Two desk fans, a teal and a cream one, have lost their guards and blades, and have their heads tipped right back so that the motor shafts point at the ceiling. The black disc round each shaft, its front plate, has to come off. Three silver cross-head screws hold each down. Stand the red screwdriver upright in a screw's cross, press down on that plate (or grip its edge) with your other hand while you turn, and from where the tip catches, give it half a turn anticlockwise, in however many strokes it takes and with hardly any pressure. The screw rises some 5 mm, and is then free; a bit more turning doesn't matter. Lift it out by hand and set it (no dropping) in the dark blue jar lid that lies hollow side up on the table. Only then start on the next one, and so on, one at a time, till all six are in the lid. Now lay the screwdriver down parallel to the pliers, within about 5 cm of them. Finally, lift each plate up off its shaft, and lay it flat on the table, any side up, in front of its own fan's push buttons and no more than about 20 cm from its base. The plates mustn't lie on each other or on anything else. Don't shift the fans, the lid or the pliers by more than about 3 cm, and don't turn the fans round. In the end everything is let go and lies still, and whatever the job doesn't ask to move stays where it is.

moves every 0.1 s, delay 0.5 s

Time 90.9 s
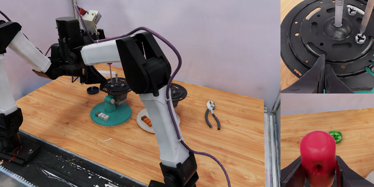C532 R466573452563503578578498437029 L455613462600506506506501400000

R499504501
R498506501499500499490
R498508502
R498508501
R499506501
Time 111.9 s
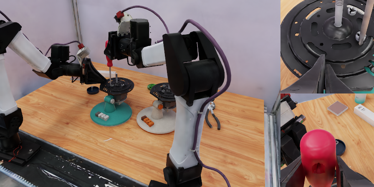C532 R466577454431506573573504568028 L455613462600506506506501400000

R499493493504477501490
R500488493505488501490
R500483495506497501490
R501476496508505502490
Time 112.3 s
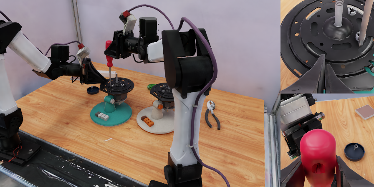C532 R466577454414505551551505586028 L455613462600506506506501400000

R501469497510509503490
R502466497510510503490
R504462499510510503490
R504460499509508503490
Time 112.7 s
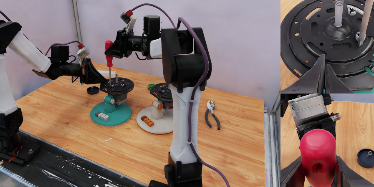C532 R466577454408505538538504592028 L455613462600506506506501400000

R504459498508507503490
R504456498506506502490
R503454497505505502490
R503442496505504502490
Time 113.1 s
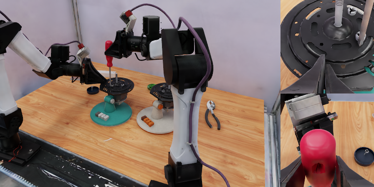C532 R466577454410505544544504590028 L455613462600506506506501400000

R502431494506502503490
R502433493508501503490
R502439493510501504490
R501453491509500504490
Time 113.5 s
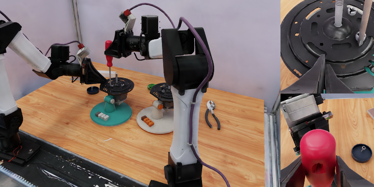C532 R466577455413508548549506587029 L455613462600506506506501400000

R501460491508500504490
R500460492509499504490
R500458492510499504490
R500459492510499504490
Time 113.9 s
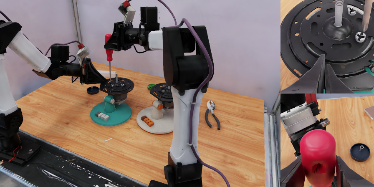C532 R466569455414510550551507586029 L455613462600506506506501400000

R500465493509499504490
R500478495506499503490
R499493500
R498505503
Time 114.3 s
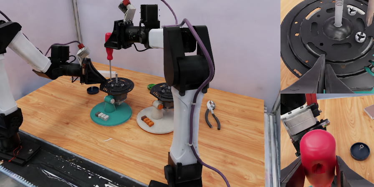C532 R466568455414510550551508586029 L455613462600506506506501400000

R498509503
R499510503
R499510503
R499510503
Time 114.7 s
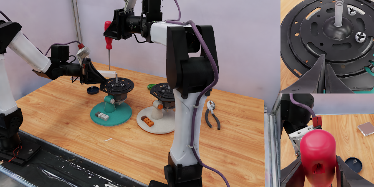C532 R467557453414502551551501586029 L455613462600506506506501400000

R499510503
R499509503
R499506502
R500503500
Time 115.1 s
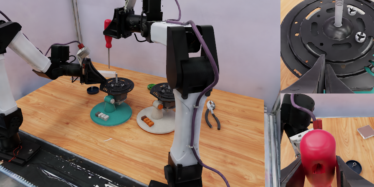C532 R466557453414502551551501586029 L455613462600506506506501400000

hold
hold
hold
R500503499499504500490
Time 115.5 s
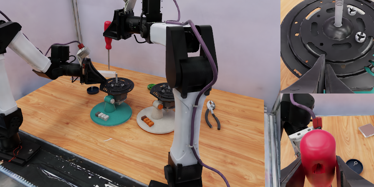C532 R466559454414503550550502586029 L455613462600506506506501400000

R501505500499508500490
R502507500499516500490
R503505500500523500490
R502496498503527500490
R504486498506529501490
R509483501507531501490
R512487504506533501490
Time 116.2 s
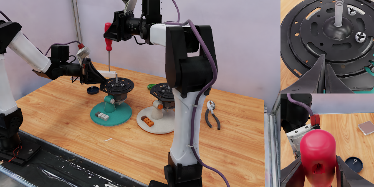C532 R467563455416505554554504584029 L455613462600506506506501400000

R513491506504534502490
R514493505504534502490
R515492504504534502490
R517490503505535502490
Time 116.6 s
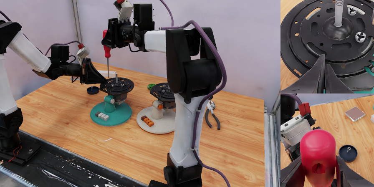C532 R464566452429508570571503571029 L455613462600506506506501400000

R518487502506535503490
R519487502506535503490
R520490502505535503490
R520494503504535503490
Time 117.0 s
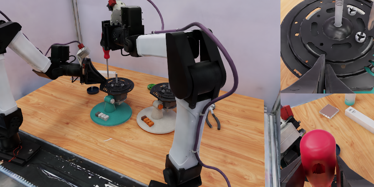C532 R463569453450510586587501550029 L455613462600506506506501400000

R518498503504535502490
R515499504503535502490
R514494503504535503490
R515488501505534504490
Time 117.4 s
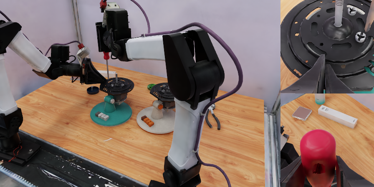C532 R464568452475507597597499525029 L455613462600506506506501400000

R516487499506534504490
R516490498505534504490
R514493497504533503490
R513496495503532502490
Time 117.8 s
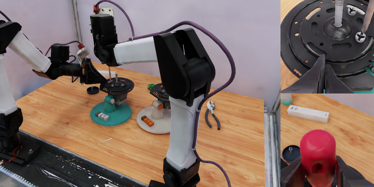C532 R464572453503508600600496498029 L455613462600506506506501400000

R512498494502526502490
R511498492502521502490
R510499492501514501490
R507499493501509501490
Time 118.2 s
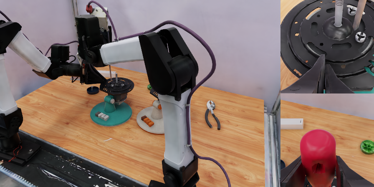C532 R465571454530504595595497470029 L455613462600506506506501400000

R504499495501506501490
R501499496501504501490
R500500496500503500490
R500500496
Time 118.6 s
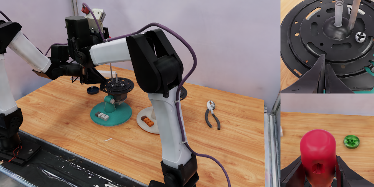C532 R466572454548503588588499452029 L455613462600506506506501400000

R499501496
R499501496
R499501497
hold
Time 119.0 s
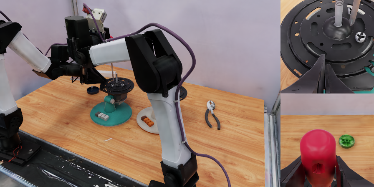C532 R467572453551503586586500449029 L455613462600506506506501400000

hold
hold
hold
hold
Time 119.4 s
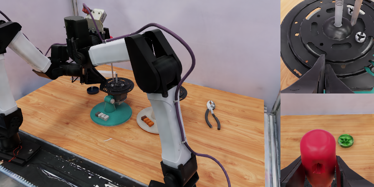C532 R467572453552503586586500448029 L455613462600506506506501400000

hold
hold
hold
hold
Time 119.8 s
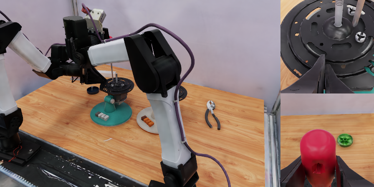C532 R467572452553503585585501447029 L455613462600506506506501400000

hold
hold
R498500499
R495501497499498499490
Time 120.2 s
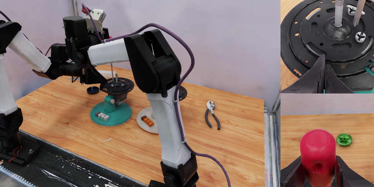C532 R467572452553503585585500447029 L455613462600506506506501400000

R495501497
R494502497
R494502497499498499490
R496502498
R496502499
R497502500
R498502500
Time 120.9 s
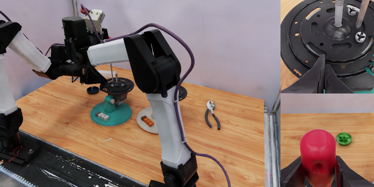C532 R466573452552503586586498448029 L455613462600506506506501400000

R498502500
R498502500
R498502500
R498502500
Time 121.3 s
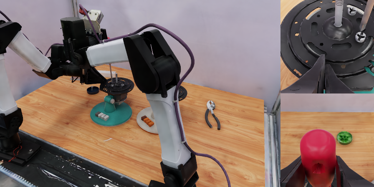C532 R465573451551503586586497449029 L455613462600506506506501400000

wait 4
R500502500499500499490
R500503500
R500503501
R500504501
R500503501
R500503501
R500503501
R500503501499500499490
R500504501
R499505501
R499507502499500499490
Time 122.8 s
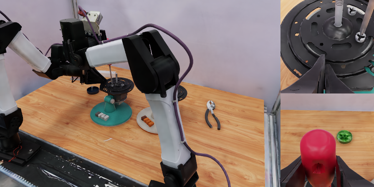C532 R465574451551504586586496449029 L455613462600506506506501400000

R499506501
R500504501
R500502500
R500502500
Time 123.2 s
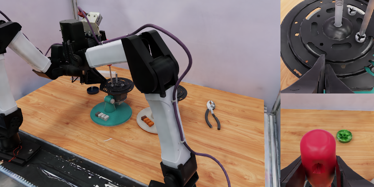C532 R465575452551504586586495449029 L455613462600506506506501400000

R500502500
R500502500
R500502501
R500502501
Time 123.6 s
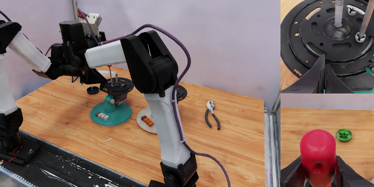C532 R465576452551504586586495449029 L455613462600506506506501400000

R500502500
R500502500
R500502500
R500502500
R500502500
R500502500
R500502500
R500502500
R500502500
R500502500
R500502500
R500502500
R500502500
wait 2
R500502500
hold
R500504501499498499490
R500506501498496498490
R500509501497490498490
R499511501496484498490
R499512502496477498490
R497513503495473498490
R496514503495470497490
R493515503494468497490
R493515502494467497490
R493516502494466497490
R493517502494466497490
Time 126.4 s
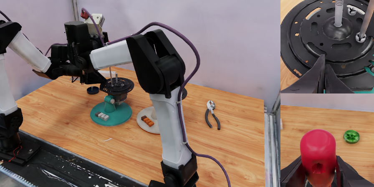C532 R465576451538504592593497462029 L455613462600506506506501400000

R492517501494466497490
R492518499494467498490
R491518497494466498490
R491518495494466498490
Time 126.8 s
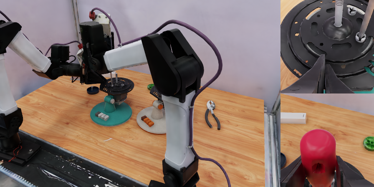C532 R466576452512506599599498488029 L455613462600506506506501400000

R491518493494466497490
R491518491495466497490
R492518489495466497490
R493517488495466498490
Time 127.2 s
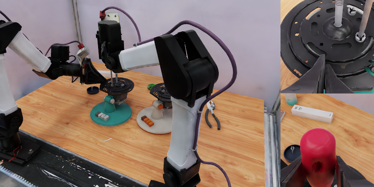C532 R467576454484506599599500516029 L455613462600506506506501400000

R493516488496466498490
R493515489496466498490
R493514491496466498490
R494513491496467498490
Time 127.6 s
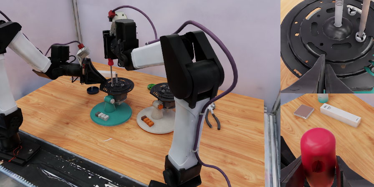C532 R467576455457506590590503543028 L455613462600506506506501400000

R495512491497467498490
R496507490499468498490
R497503490501468499490
R498501491502472499490
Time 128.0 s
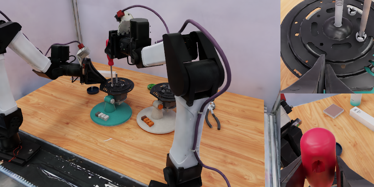C532 R467575454433504574574504567028 L455613462600506506506501400000

R499499491502476499490
R500495492504488498490
R501490494505498499490
R502483496507506499490
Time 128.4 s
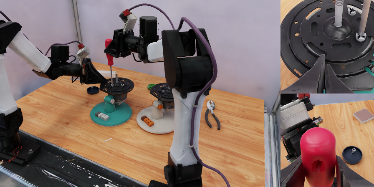C532 R466575455415503552552505585028 L455613462600506506506501400000

R504476497509510500490
R504472496510511500490
R504469496510509500490
R504467497509507500490
